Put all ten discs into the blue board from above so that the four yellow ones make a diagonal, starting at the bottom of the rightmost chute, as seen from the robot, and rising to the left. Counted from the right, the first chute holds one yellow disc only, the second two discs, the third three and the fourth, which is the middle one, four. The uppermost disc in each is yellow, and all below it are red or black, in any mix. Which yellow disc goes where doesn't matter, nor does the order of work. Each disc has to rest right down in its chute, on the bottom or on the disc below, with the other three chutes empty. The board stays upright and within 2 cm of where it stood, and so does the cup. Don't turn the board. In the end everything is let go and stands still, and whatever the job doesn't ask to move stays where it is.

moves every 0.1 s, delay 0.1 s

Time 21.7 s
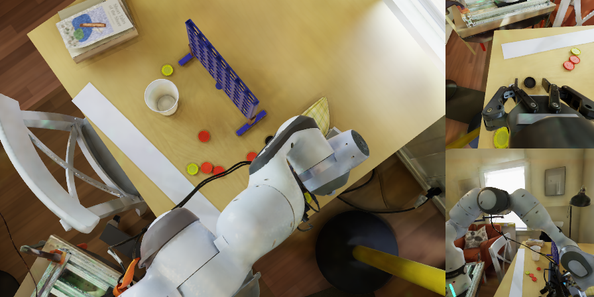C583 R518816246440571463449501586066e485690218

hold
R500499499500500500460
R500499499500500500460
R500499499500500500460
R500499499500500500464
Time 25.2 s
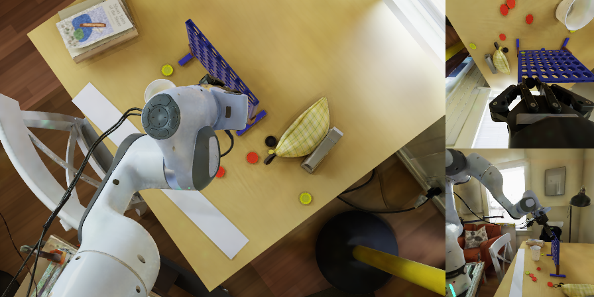C583 R505752304539588528440501580031e441645188

R499496520506499494490
R500497520505499494490
R500499520504498495490
R501501520503498496490
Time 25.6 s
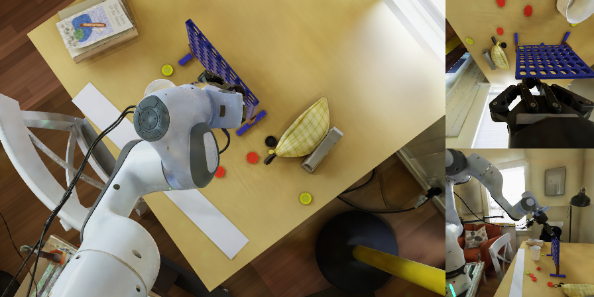C583 R505750307544584531441501580031e441645189

R502503520503498497490
R503504520503498498490
R503504518503498498490
R502503516503498498490
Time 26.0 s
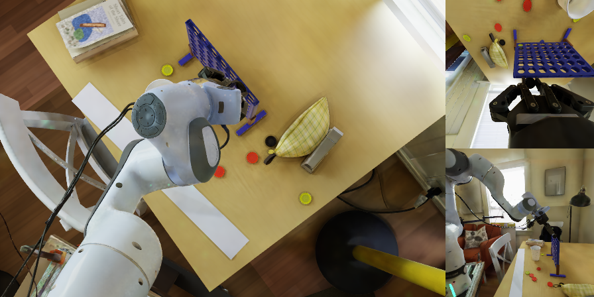C583 R506751309545583532441501580031e442646190

R502502513502498498490
R501501511502498499490
R501500510502498499490
R501500510502498499490
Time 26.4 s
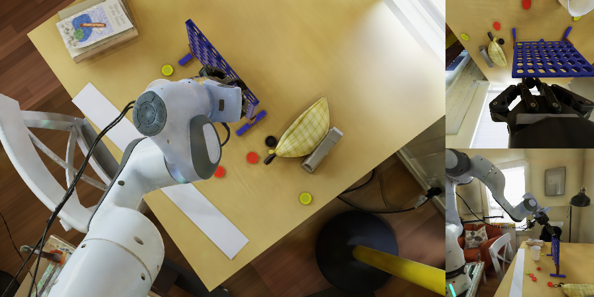C583 R506751311546583533440501580031e442646192

R501501508
R500502506
R500501504
R499500502
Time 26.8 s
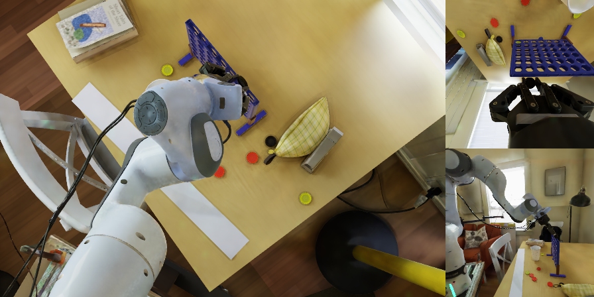C583 R507752313546582535439500579031e443647193

hold
hold
hold
hold
